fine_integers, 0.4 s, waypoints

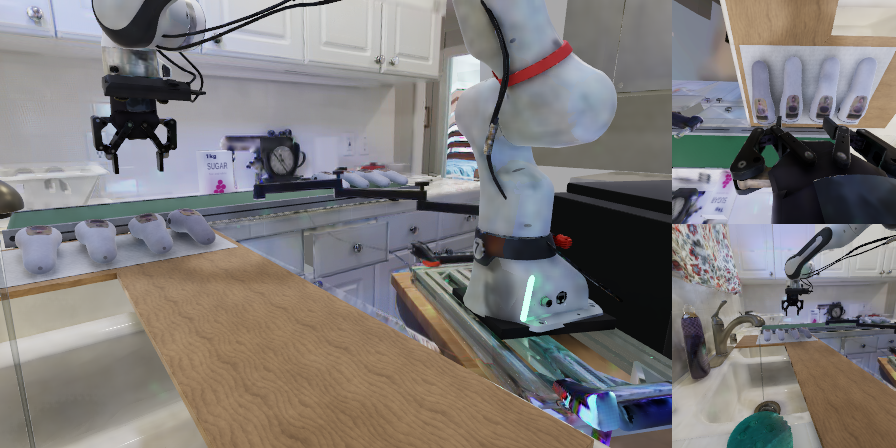R 651 -242 166, 8 -15 -99, 89 46 0, 76. Camera 400 591 237, -16 -96 -22, -99 17 0
65105,-24219,16606,15537,25560,-1329,7560

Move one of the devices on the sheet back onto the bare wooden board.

64170,-23782,16734,15600,25521,-1316,7597
